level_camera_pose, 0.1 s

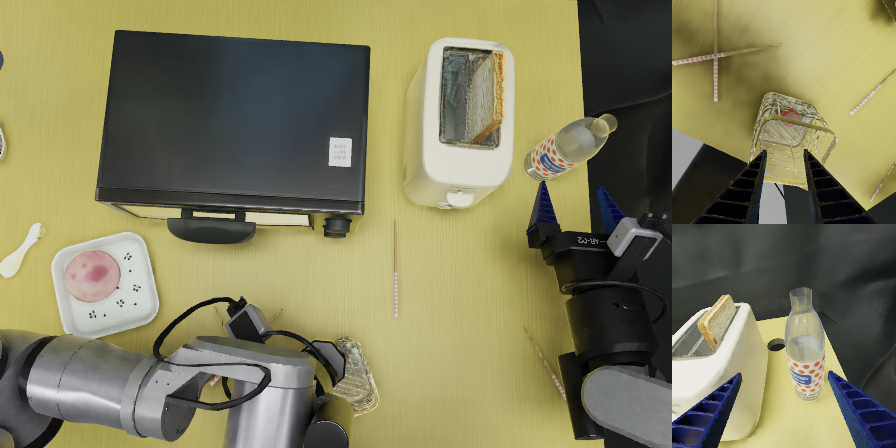R 354 694 155, 1 29 96, 99 13 -5, 85. L -3 730 -89, 10 99 6, 76 -12 64, 39. Camera 872, 4 99 15, 100 -4 0
R588674289501529596599513495085 L499683228510599506576488564039

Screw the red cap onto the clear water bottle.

R590676290499527596599510498086 L501683228509599506574489567038
